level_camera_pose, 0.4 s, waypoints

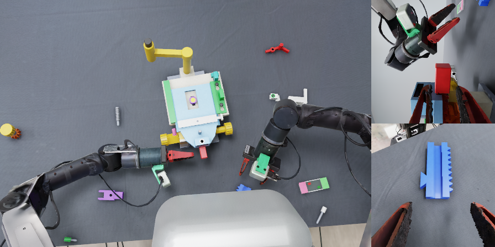R 199 972 104, -29 72 -64, -91 1 42, 55. L 12 945 161, 100 0 4, 0 100 0, 27. Camera 1035, 0 97 26, 100 0 0
R550743276471572436409501542055 L503736290600500504500600500027

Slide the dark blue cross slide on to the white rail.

R549743275471571435409502542056 L503736290600500504500600500025
